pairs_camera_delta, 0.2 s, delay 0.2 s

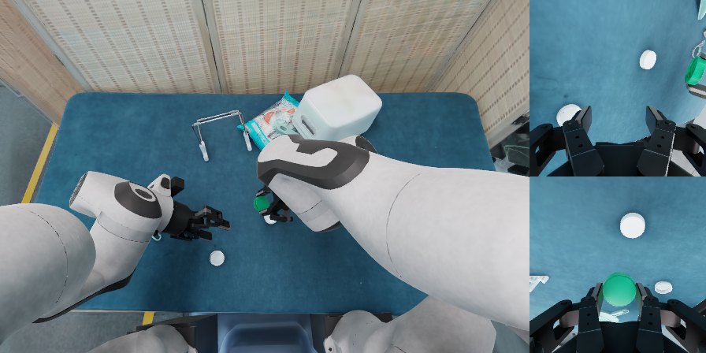R -1 66 768, -54 32 77, 17 95 -27, 37. L -124 138 768, 66 35 67, 74 -47 -48, 61. Camera 864, -2 -37 -93

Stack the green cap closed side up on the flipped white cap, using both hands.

R: position x=+14 y=+13 z=+13 rotation rx=+0.6 ry=+18.8 rz=-8.5 grip=-37 | L: position x=-7 y=+41 z=+8 rotation rx=-9.8 ry=-19.7 rz=+6.5 grip=+1
